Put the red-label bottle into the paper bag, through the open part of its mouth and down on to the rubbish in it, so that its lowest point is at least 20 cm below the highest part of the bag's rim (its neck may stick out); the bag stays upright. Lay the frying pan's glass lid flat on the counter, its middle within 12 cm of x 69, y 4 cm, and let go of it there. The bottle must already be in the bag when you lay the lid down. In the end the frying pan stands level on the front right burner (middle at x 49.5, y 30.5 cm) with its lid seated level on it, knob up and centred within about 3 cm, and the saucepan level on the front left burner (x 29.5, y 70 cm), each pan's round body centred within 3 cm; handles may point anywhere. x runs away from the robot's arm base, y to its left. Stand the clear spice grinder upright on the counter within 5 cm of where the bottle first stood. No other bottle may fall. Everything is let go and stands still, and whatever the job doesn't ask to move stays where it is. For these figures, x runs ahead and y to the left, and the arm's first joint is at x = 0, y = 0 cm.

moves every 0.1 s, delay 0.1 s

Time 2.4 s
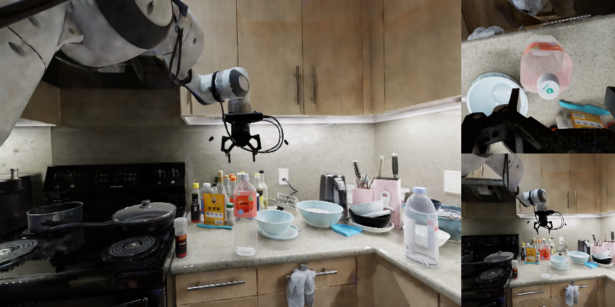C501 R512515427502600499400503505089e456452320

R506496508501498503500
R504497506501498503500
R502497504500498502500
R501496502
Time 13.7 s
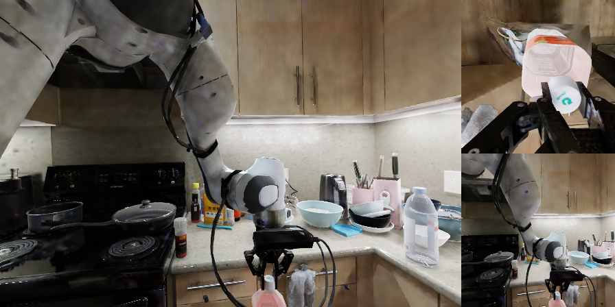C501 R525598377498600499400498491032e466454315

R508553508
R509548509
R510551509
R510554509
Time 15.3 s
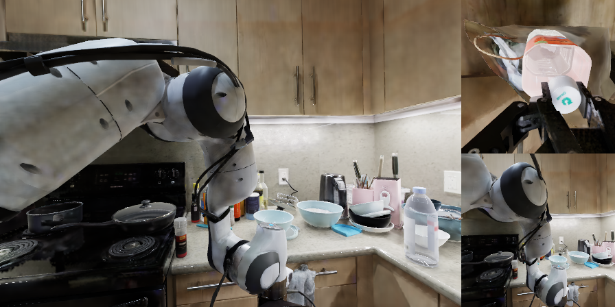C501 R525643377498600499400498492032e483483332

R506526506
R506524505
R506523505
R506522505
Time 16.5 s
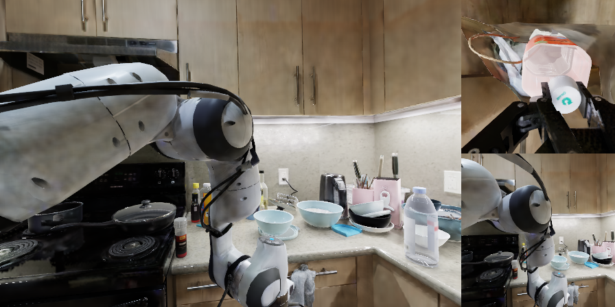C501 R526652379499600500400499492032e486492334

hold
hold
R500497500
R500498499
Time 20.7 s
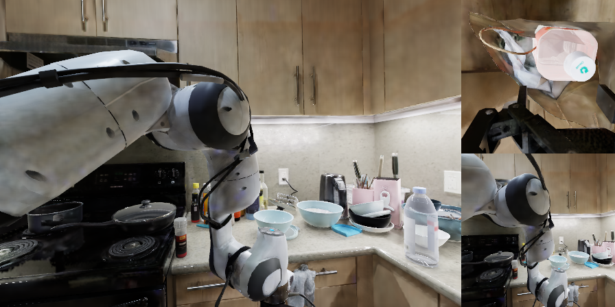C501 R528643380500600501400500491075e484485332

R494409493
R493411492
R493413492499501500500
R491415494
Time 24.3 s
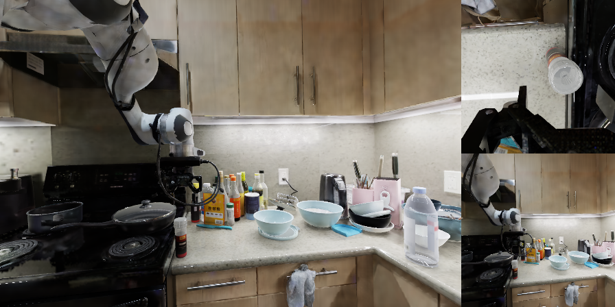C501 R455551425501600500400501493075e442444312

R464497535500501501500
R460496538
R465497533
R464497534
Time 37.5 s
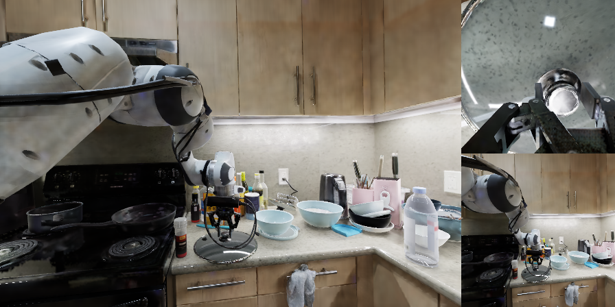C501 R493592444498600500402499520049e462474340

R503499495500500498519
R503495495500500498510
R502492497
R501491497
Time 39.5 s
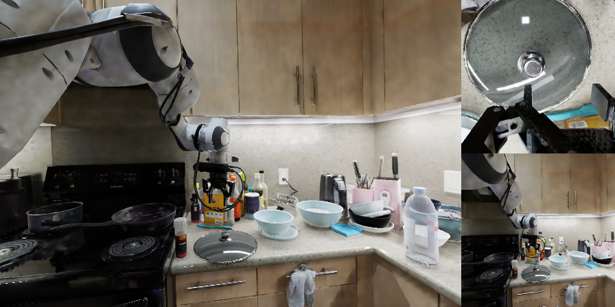C501 R484558443494600505409492540066e454458328

R462500495501506504500
R461500497502507504500
R455500497503508504500
R464499498503506503500
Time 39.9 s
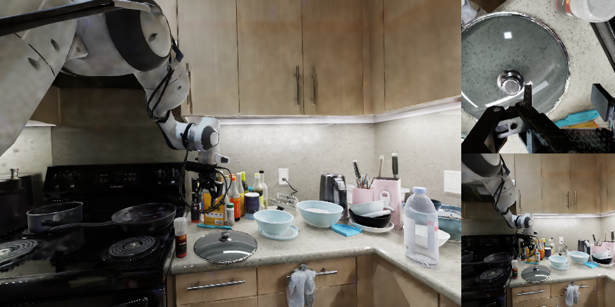C501 R472558441490599506412489547066e451454325

R462498498503506502494
R460497497503506503494
R454497497503507503500
R463497498502506503500
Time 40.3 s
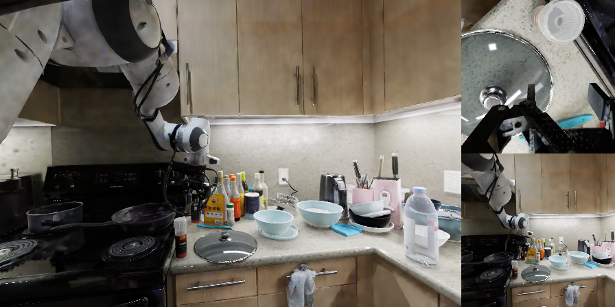C501 R461558439489599508416486552059e447452323

R462497498502506503500
R460497499503507503500
R457498499503507503500
R463498500503505503500
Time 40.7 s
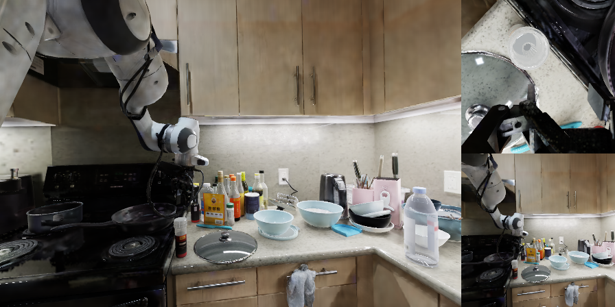C501 R449558438487599510420484558059e444449320

R467497500502505503494
R472497500502505503494
R475497501502504502495
R477497502502503502500
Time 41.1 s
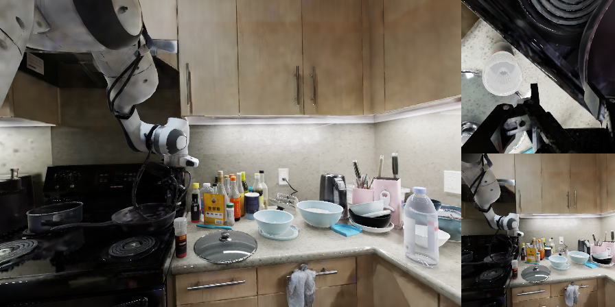C501 R440558437486598512423482562053e441448318

R480497502502503502500
R483497503502502502500
R485497503502502502500
R485497504502502502500
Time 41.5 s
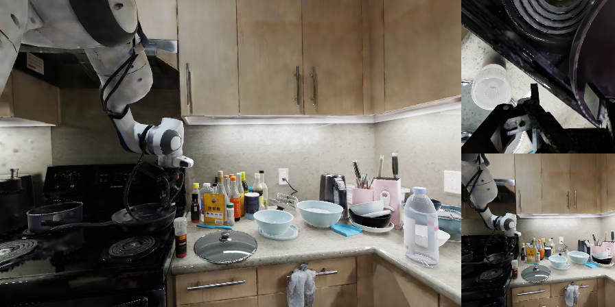C501 R435558436485598513425481564053e440447317

R485497504502502502500
R485497504
R488497504
R491497504
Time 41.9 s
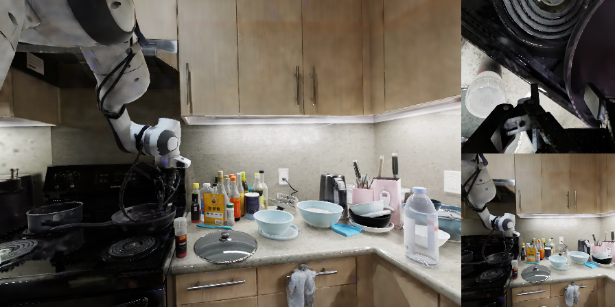C501 R432558436485598513427480565053e439447317

R493497504
R494497505
R496497504
R498498503
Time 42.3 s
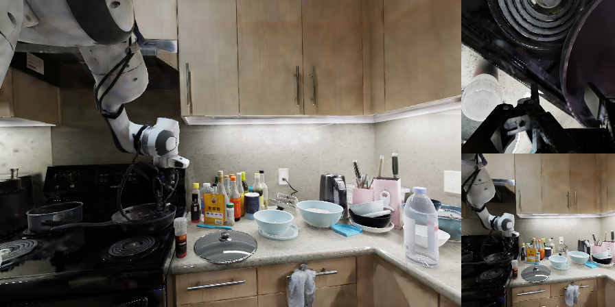C501 R430557436484598514427479565053e439447317

R500499502
R501499502
R501499502
R501499502
R501500502
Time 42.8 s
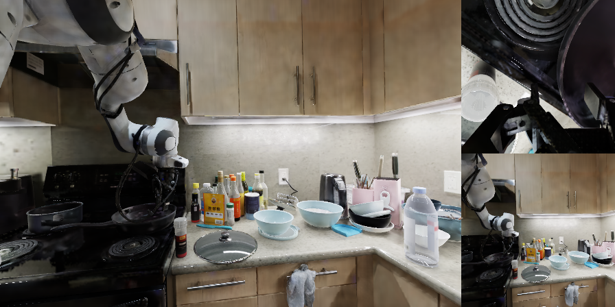C501 R430557437484598515427478565053e439447317

hold
hold
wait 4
R497515504
R493529509500499501500
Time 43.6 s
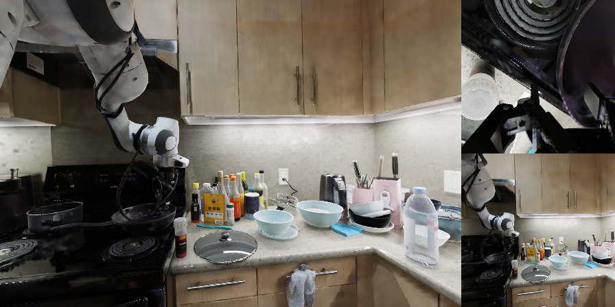C501 R430557437484598515427478565053e439447317

R493530509
R492539512
R491543514
R493534512
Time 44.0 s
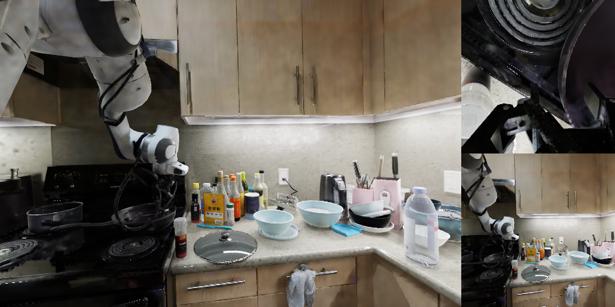C501 R428565438482597514427477565053e440450321

R492538512501499500491
R492541512501499499491
R493534511501499499493
R495523509
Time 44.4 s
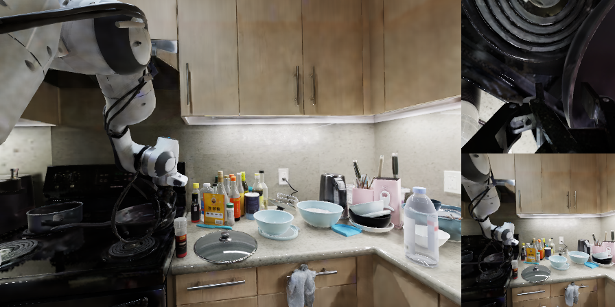C501 R426575440481597515428476565044e441454327

R498512507
R500504506501498497500
R501501504501498497500
R500502503501498497460
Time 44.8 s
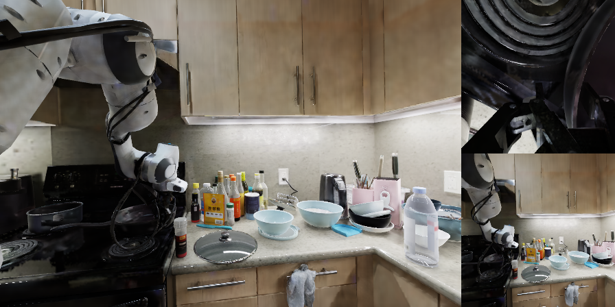C501 R425579441480597515428475565044e441456330

R501503502500498497460
R501503502500499498460
R501503502500500498468
R502502501500500499478
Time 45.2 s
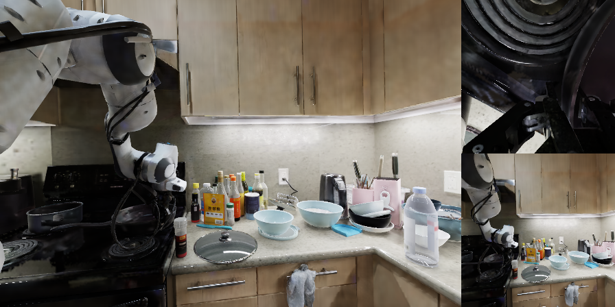C501 R425579442481597515427476564018e441456330

R502502501500501499487
R503502500500501500494
R503502499500501500494
R502502499500501500494
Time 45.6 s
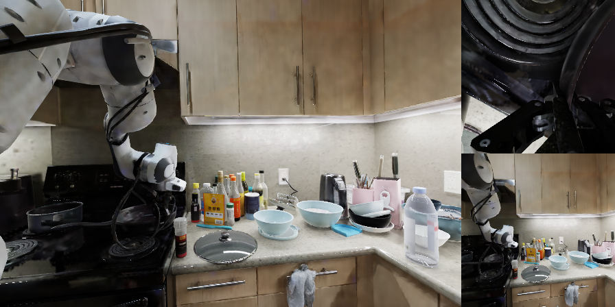C501 R425579442482597515426477563006e441457330

R502502499
R502502499
R502502499
R501502499
R505489499
R508476498
R510469485
R511462472
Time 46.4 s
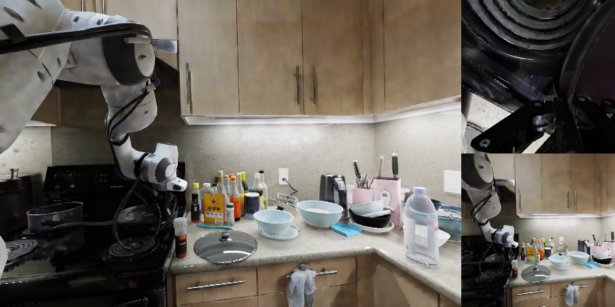C501 R426579443483597515427477564006e441456330

R506463472
R501464461
R496466454
R493468454502498502494
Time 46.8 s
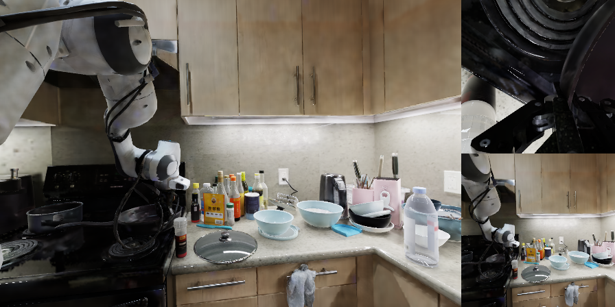C501 R431578436484598513428479566006e441453326

R492469450503498502494
R493470448503498502494
R494471452504498502494
R495471451504498502494
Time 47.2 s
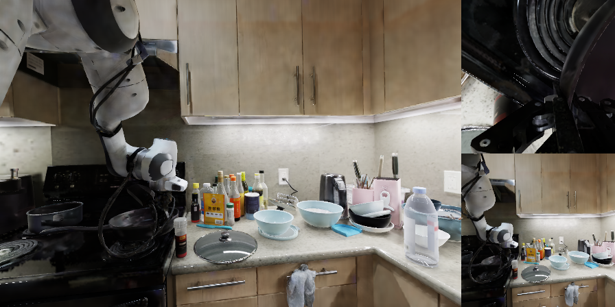C501 R431577423484598511427481566006e439447318

R496472450505498502494
R496472455505499502494
R496476457505499501494
R496480461505499501494
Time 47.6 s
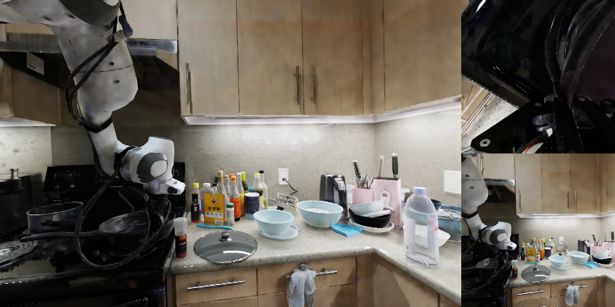C501 R431577410483598511427480566006e437443309

R496482466505498501494
R496483473505498501494
R496485484505498501494
R496488491505499501494
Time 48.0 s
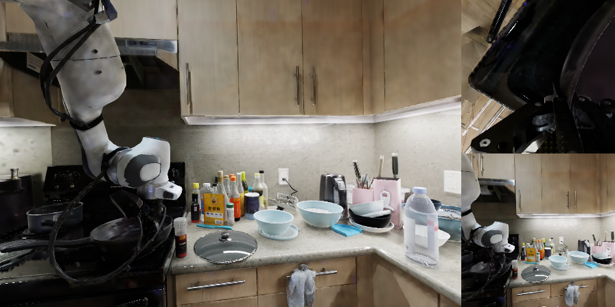C501 R431578400483598511427480566006e435441303

R496491495504499501494
R496493496504499501494
R496495496503498501494
R496498496502498501494
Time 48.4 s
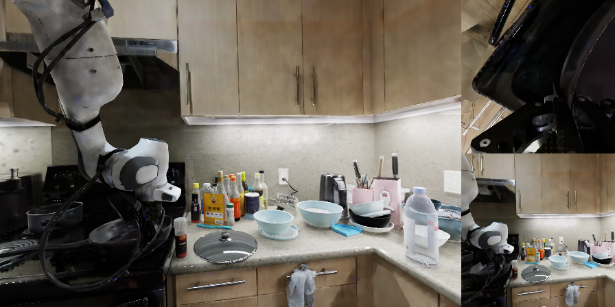C501 R431579400484598513427479565006e435440302

R496500496
R496501496
R496501496
R496500496
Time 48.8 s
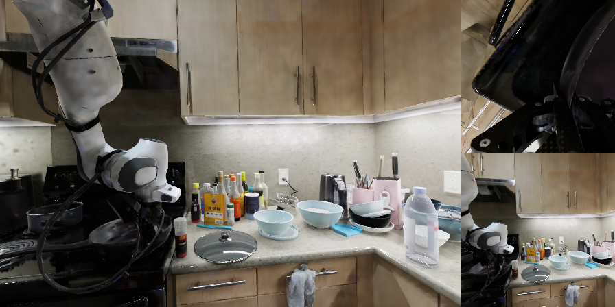C501 R431579399484598514427479565006e435440302

R496500496
R496500496
R496499497
R496499497
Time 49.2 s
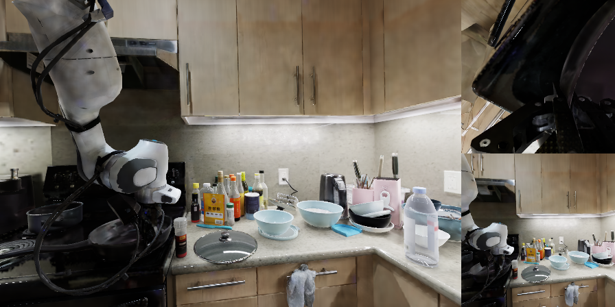C501 R431579399483597515427478565006e435440302

R497498497
R498498498
R499498498
R500498498
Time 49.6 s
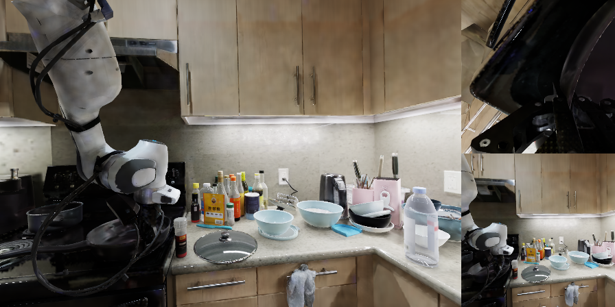C501 R430580399482597515427477564006e434440302

R500498498
R500498498
R500498498
R501498499
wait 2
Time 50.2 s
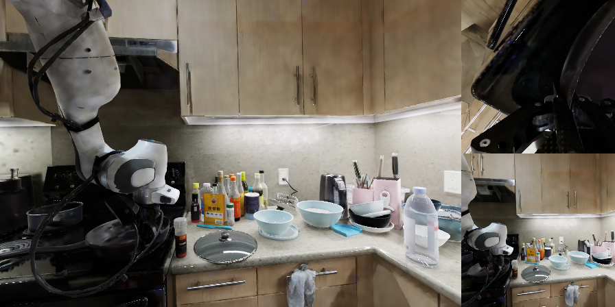C501 R430579398482597515426477564006e434440301

hold
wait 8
R501499501500501501534
R501499501500501501534
R500499501500501501532
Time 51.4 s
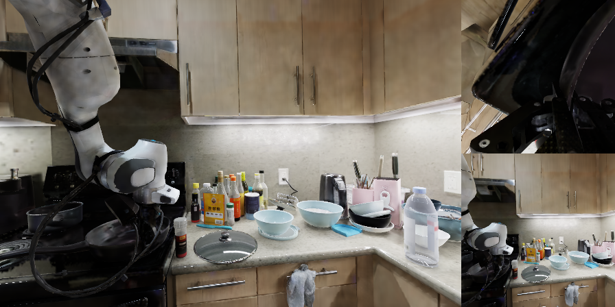C501 R430579398483597515427477564012e434440301

R499502500500500500523
R498504499499500500514
R498505499499500500505
R498505499
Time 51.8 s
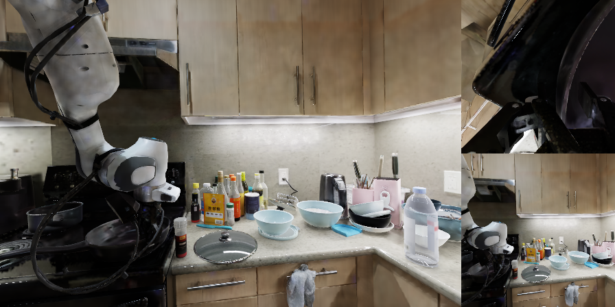C501 R431578399483597516427477564040e434440300

R498505500
R498505500
R499504500
R499503501
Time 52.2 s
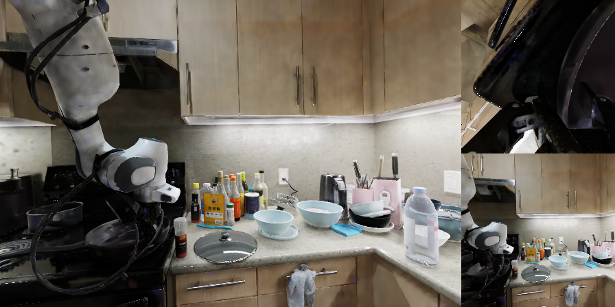C501 R431578398482597515427477564040e434440300

R499502501
R499501502
R503478499
R507456496
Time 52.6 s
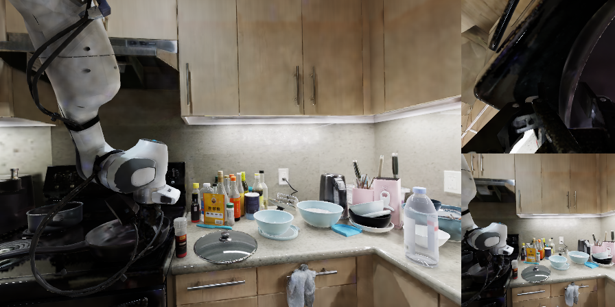C501 R430579398482597514427477564040e434440300

R516437496
R524425496500499499500
R535439504500497497500
R540459512499495496500
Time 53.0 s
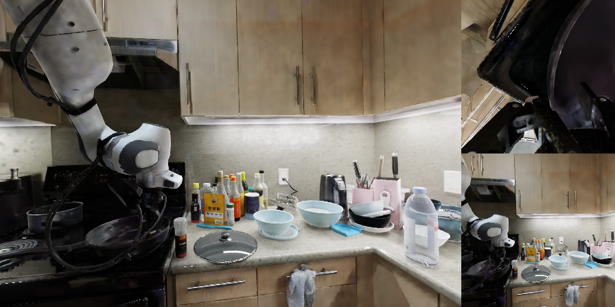C501 R433565399482597515426476563040e432438292

R542479518497493496500
R542492524496491497500
R543499530496491497500
R543502534496491497500
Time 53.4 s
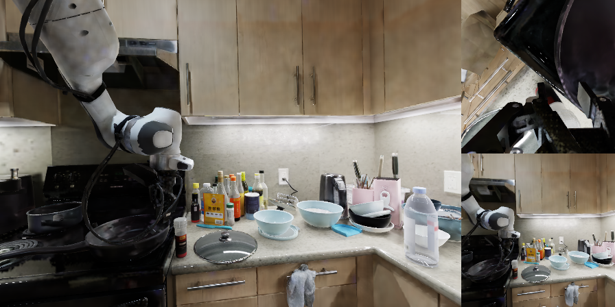C501 R444556404486598514422480560040e433438291

R543503535496490497500
R543503536496490497500
R543502536496490497500
R544502536496490497500
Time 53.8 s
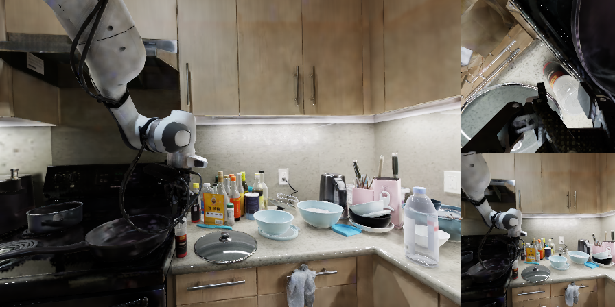C501 R455557413489599510417485554040e439440301

R544502536496490497500
R544503535497491497500
R544507534497491497508
R544511533496490497508
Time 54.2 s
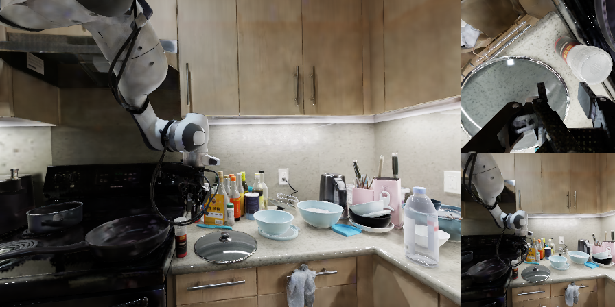C501 R466558423492599508413489548040e445445311

R544513533496490497506
R544518532496490497514
R543521531496490497514
R541522528497491497511
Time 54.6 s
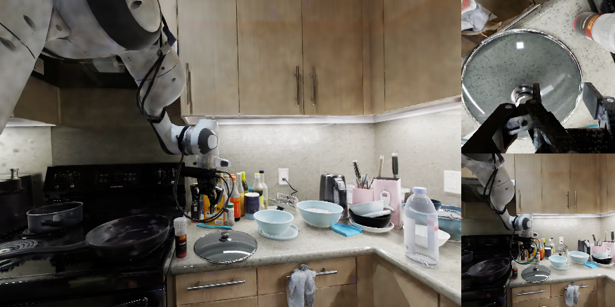C501 R477562431494600505409493541055e450451320

R532517522497493498500
R528514518497493498514
R525511515498494498514
R523509513498494498512
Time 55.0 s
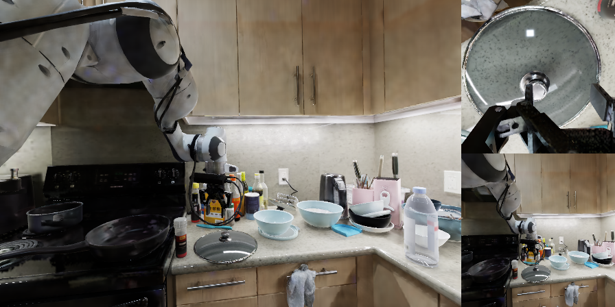C501 R485568437496600503407496536068e455458328

R522508511498495498500
R520507509498495498500
R518505507498496498500
R516504506498496499500
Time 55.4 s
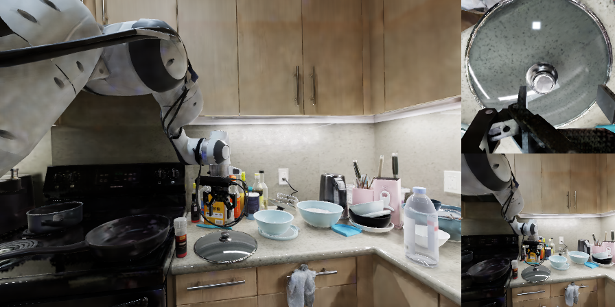C501 R489571441498600502406497533075e457462332

R515503505498496499500
R515503505498496499500
R515503504498496499500
R513502502498497499500
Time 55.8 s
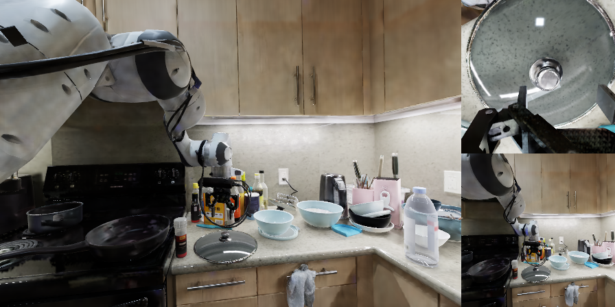C501 R491573443498600501405498532075e458464334

R511500501499497499500
R509499500499497499500
R509497499
R508497499
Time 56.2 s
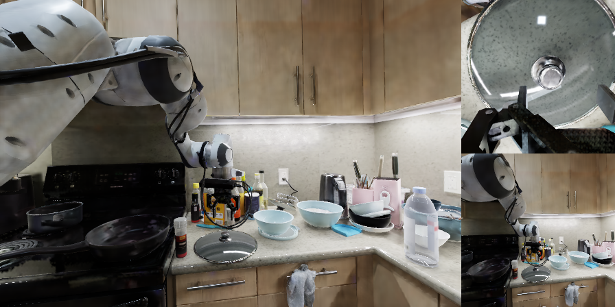C501 R492574443499600501405498531075e458466335

R508497499
R507498498
R505499499
R503500499
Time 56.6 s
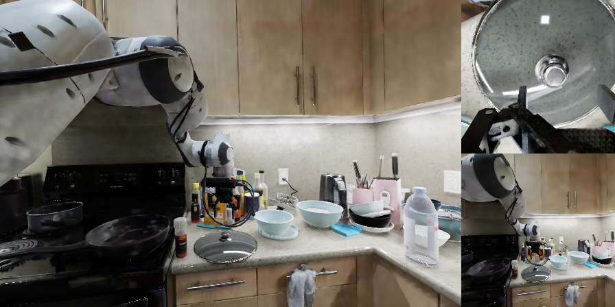C501 R493573443499600501404499529075e459466335

hold
hold
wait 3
R498515503
R498529505
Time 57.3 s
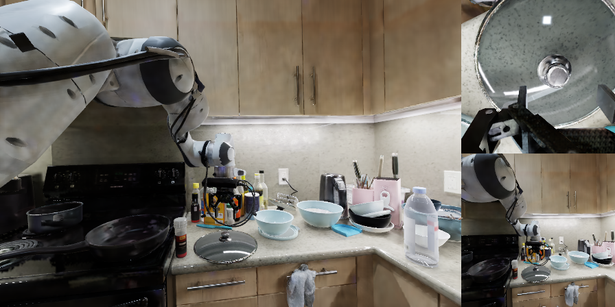C501 R494573443499600500404499529075e459467335

R498537507499500499500
R498545510500500499495
R498548511501501499495
R499544511
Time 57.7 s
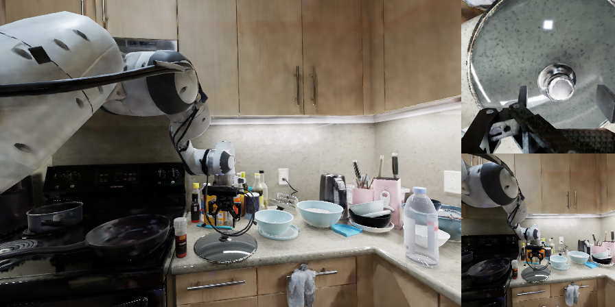C501 R493583442499600498404499528072e460471338

R500530510502502498500
R501515509502502498500
R501503508502502498500
R501498507503502498500
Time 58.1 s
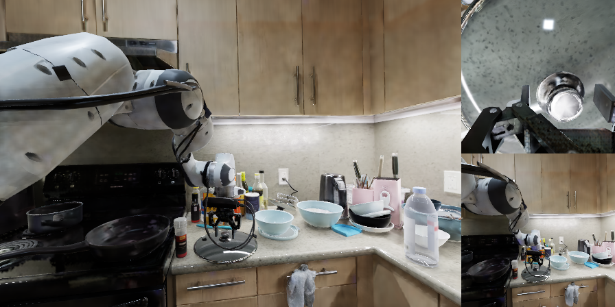C501 R493593443498600497404499527070e462476341

R501497506502502498460
R500499504502502498460
R500499503501502498460
R499500501501502499460
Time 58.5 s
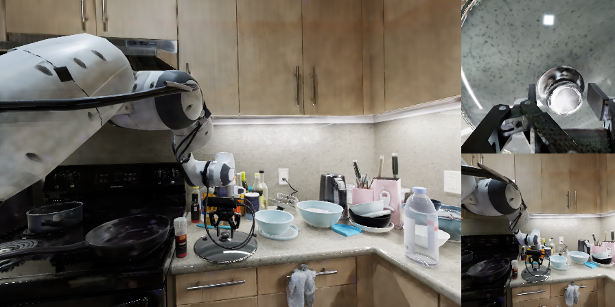C501 R493593445499600499404499528053e461476341

R500500500501501499460
R501500499500501499460
R501500498500500499460
R501500498500500500460
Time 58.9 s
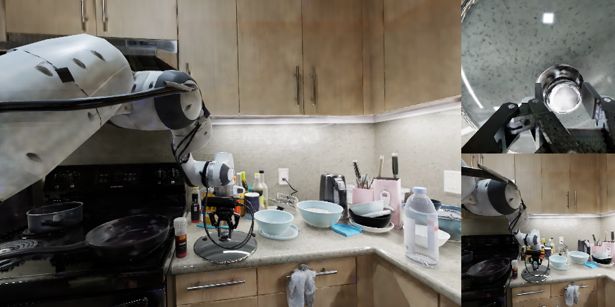C501 R493593446500600499404500529046e461476342

R501500498
R501500498
R501500498
R501500498
R500481498
R500462498
R499443498
R498427498
R496417497
